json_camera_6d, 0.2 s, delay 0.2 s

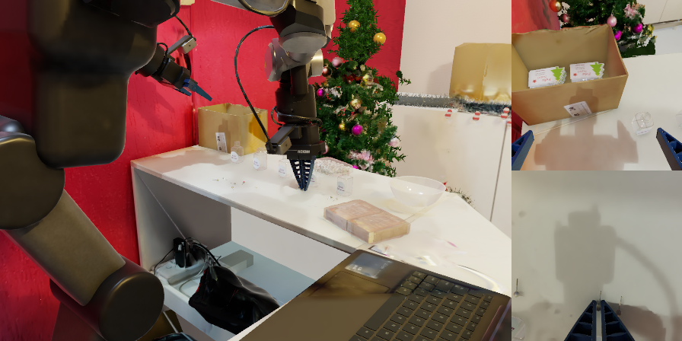R 113 34 1089, 12 97 22, -80 -4 60, 4. L -160 -205 1274, 64 39 66, 62 24 -75, 101. Camera 383, 0 -95 -31
{"right": {"position": [0.113, 0.034, 1.089], "rotation": [-0.587, 0.247, -0.771, -0.801, -0.040, 0.598], "gripper": 0.004}, "left": {"position": [-0.160, -0.205, 1.274], "rotation": [0.451, -0.888, 0.089, 0.620, 0.240, -0.747], "gripper": 0.101}}

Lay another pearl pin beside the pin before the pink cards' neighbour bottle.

{"right": {"position": [0.114, 0.032, 1.090], "rotation": [-0.586, 0.252, -0.770, -0.801, -0.041, 0.597], "gripper": 0.000}, "left": {"position": [-0.160, -0.205, 1.274], "rotation": [0.451, -0.888, 0.089, 0.620, 0.240, -0.747], "gripper": 0.101}}
